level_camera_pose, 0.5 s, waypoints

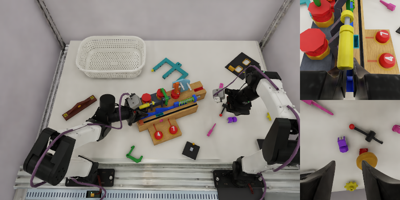R 361 848 450, -28 96 10, 5 -9 99, 50. L -27 858 435, 91 25 34, 35 -1 -94, 9. Camera 958, -1 86 50, 100 1 0
R590712363472596510505491599050 L493714359591525534535499406009

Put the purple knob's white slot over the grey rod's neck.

R593724360474597497488499599051 L493715359591524534535499406004
